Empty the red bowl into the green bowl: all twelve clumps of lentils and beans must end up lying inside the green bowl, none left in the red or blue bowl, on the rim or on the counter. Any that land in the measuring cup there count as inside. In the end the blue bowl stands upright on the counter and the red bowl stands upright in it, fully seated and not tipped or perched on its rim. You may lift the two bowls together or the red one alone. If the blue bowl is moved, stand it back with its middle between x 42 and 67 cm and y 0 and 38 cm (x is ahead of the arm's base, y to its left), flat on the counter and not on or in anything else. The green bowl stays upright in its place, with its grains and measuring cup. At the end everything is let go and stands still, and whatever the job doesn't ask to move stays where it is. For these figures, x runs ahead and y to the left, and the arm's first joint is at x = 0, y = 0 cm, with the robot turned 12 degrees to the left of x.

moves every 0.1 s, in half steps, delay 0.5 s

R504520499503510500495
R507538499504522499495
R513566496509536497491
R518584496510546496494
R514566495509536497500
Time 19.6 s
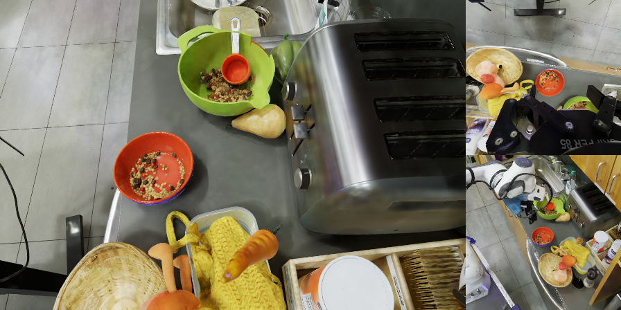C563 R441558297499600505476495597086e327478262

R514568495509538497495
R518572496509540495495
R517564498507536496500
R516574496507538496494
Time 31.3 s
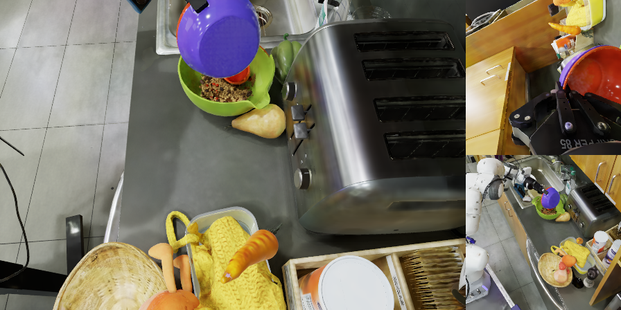C563 R490577347548499412534592517006e397516329

hold
hold
hold
R500504497
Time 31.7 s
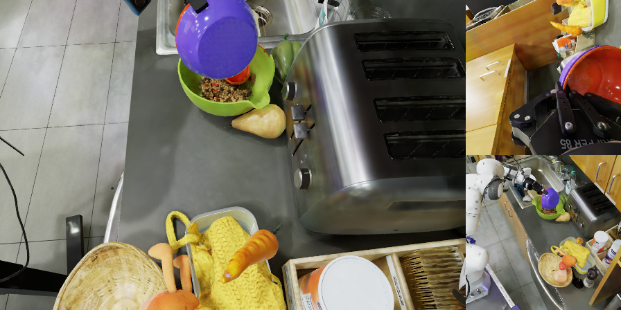C563 R490578349549496413531594514006e397517330

R500504497
hold
hold
hold
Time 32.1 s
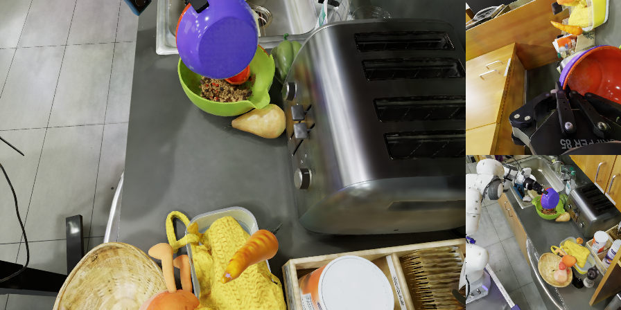C563 R490578349549497413531594514006e396517330

hold
hold
hold
R495498489513504499494
R491500479525508501494
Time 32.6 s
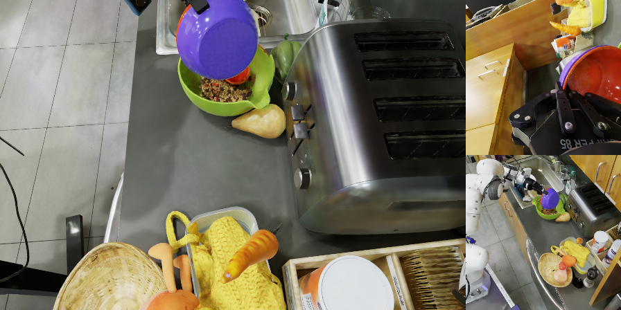C563 R490579349549497413530594514006e397517330

R484502466540512498494
R480502456548514498494
R474504447552514497494
R470506443552514497494
R464510440552514497494
R460514438552516497494
R457516438552516497494
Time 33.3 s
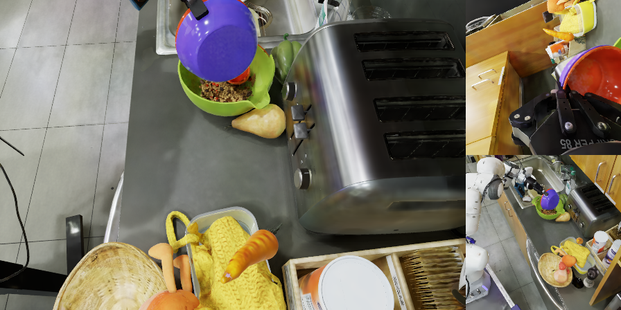C563 R490580345544512411531591527006e397512326

R455516438551516495494
R452516435550514497494
R446516432550514497494
R441518429550516497494
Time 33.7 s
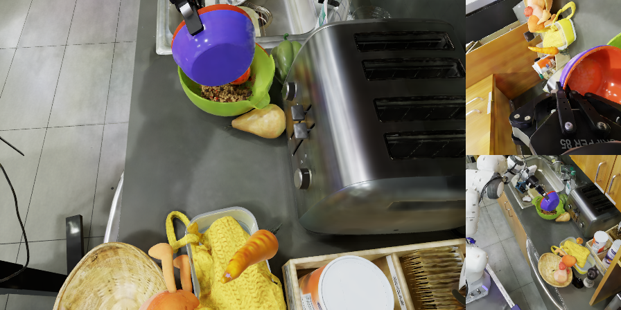C563 R488581339537534413534582546006e397502317

R436518425551516495494
R431522419551516495494
R427524415550516497494
R423528411550516497494
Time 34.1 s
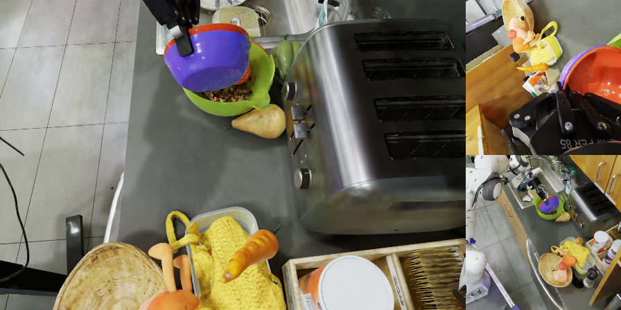C563 R484585330529559425539564566006e392490303

R423530411548518498494
R435522429534512498494
R438526435534510498494
R436534439537510501494
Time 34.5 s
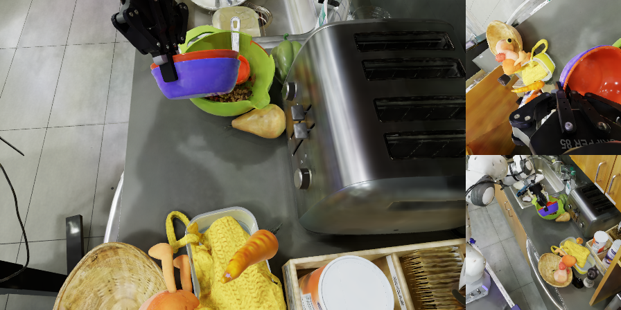C563 R478588321523578442545544577006e383480290

R447532451530506502494
R449542447531508501494
R449552449535508499494
R456546459531506501494
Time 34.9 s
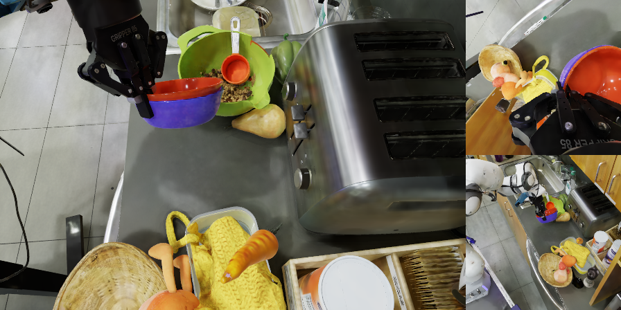C563 R470592310520589459553526581006e371475279

R458556462531506501494
R460566469534508501494
R467562477530506502494
R468572478530506502494
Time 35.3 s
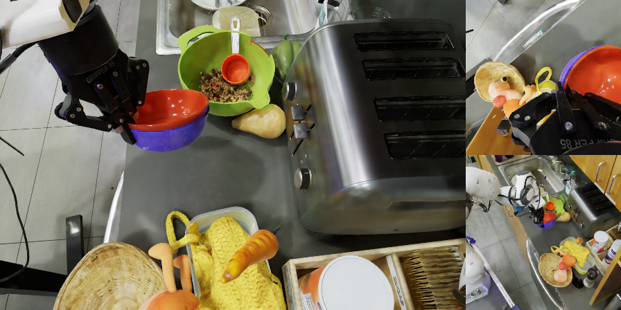C563 R465598303518595475559510580006e364473273

R475580485531506501494
R479582490530506502494
R483582494525504503494
R487576498520502503494
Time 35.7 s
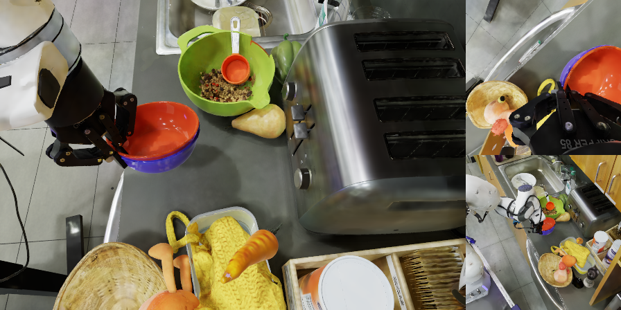C563 R460607298518598492563495577006e363473270

R491566503514500503494
R496558504510498502494
R498548504507498502494
R507534504
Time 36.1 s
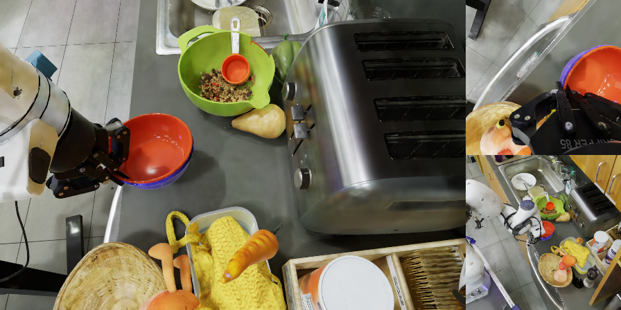C563 R457617296518598509568481571006e367473270

R510528507
R511526512499494501494
R508528514499494501494
R507528516499494501494
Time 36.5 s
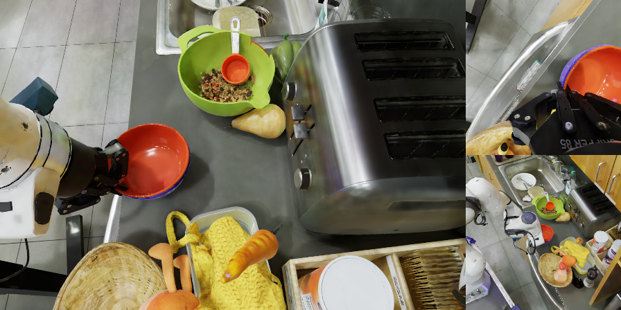C563 R454624295518597518570475567006e373475274

R507528513499494501494
R508528511497494500494
R507522510496494501494
R507518510497494503494
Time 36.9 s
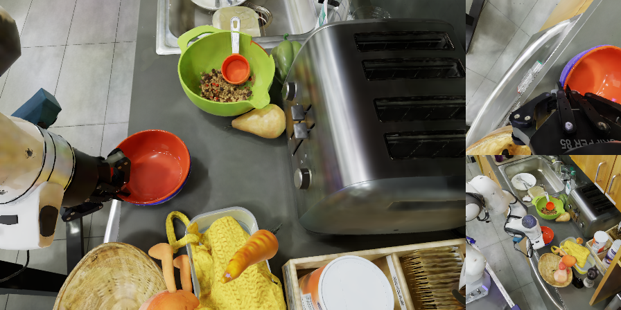C563 R455627294519596519570474566006e376476277

R507514510
R507510510
R507510510
R505510511
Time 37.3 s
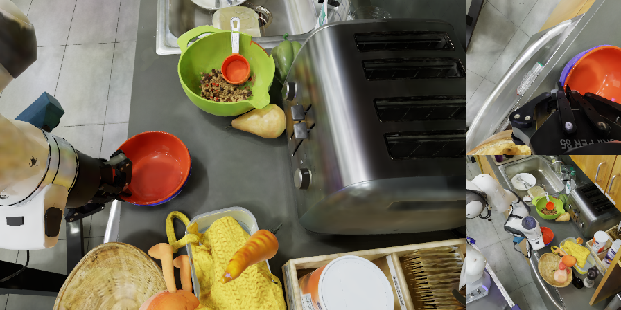C563 R455629295519596519570474567006e379476279

R504510510
R501510507
R501506504
hold
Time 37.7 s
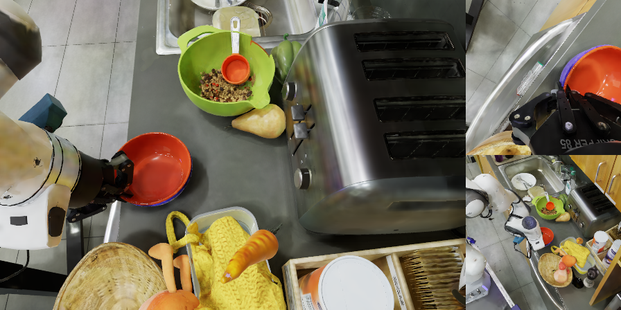C563 R455629295519597518570474567006e380477280

hold
R496500501
R496500501
R496500501
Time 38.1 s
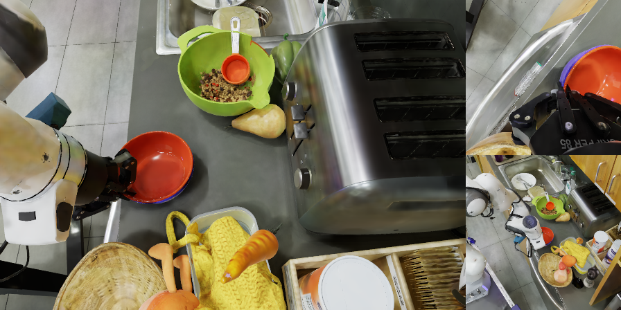C563 R456630296518597518568475568006e381477281

R496500501
R496500501
R496500501
R496500501
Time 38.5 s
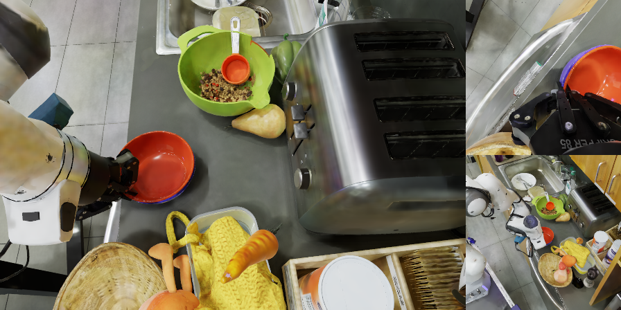C563 R456631296517597518568475569006e381478282

R496500501
R496500501500500500526
R496500501500500500526
R497500500500500500524
R499500499499502499516
R500498497499502499507
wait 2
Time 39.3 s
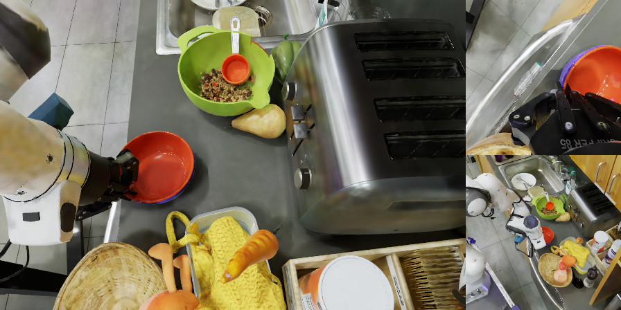C563 R456631296517597518568475569012e381478282

hold
hold
hold
hold
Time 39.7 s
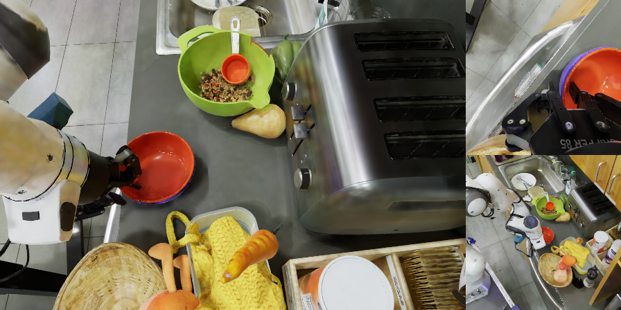C563 R455631297517597518569475568032e381478282

hold
R497482497501500499512
R493464496501500499512
R486428488501500499525
R478396483501500499516
R469380480504500499531e343468385
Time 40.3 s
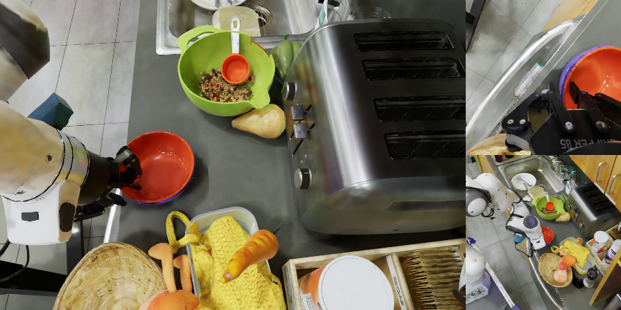C563 R456631296517597518569475568032e381477281

R461370477507502502523e323478393
R461390477507502502524
R465414481507502502516
R471452489503500503507
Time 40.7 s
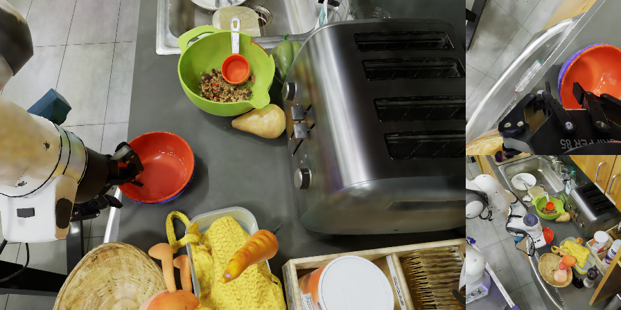C563 R456627295518597516568476569049e377476278

R477480494
R483496497500498506500
R487504495498498507500
R490504496498500507500
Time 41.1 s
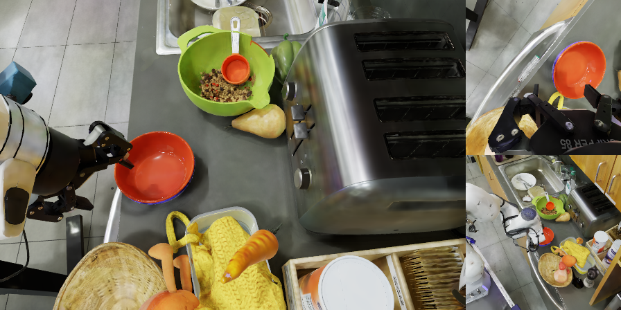C563 R454609292520596518568473568087e358473265

R492502494498500507500
R496500496
R500498497
R504496499
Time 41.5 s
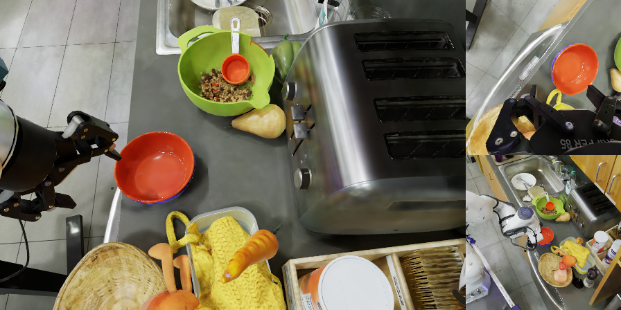C563 R452607292520596519568472568086e351473262

R506496500
R503498500
hold
hold
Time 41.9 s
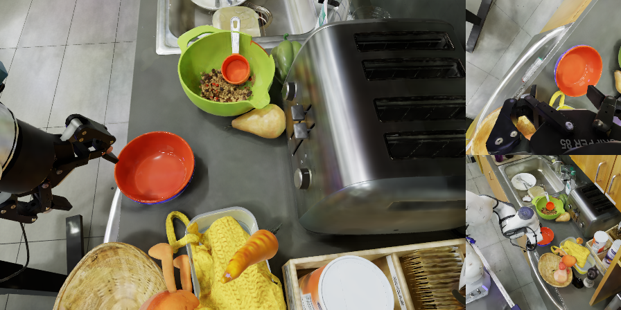C563 R451607292518597518569475568086e351473262

hold
hold
hold
hold
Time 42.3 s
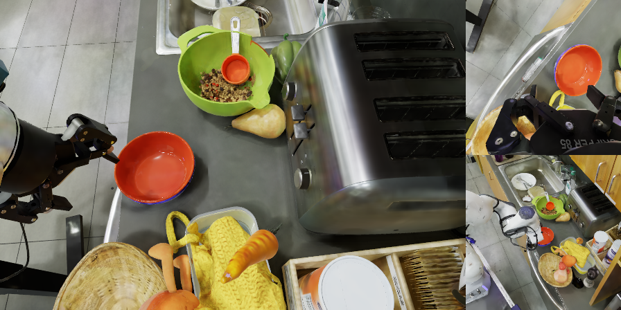C563 R451607292517597518569475568086e351473262

hold
hold
hold
hold
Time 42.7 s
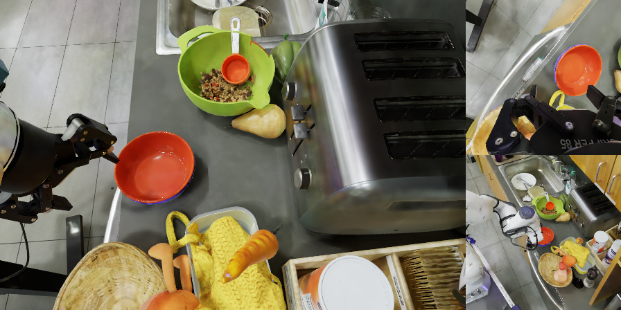C563 R451607292517597518569475568086e351473262

hold
hold
hold
hold
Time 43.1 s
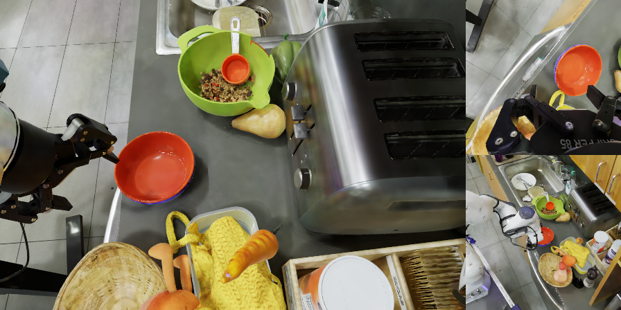C563 R451607292517597518569475568086e351473262

done
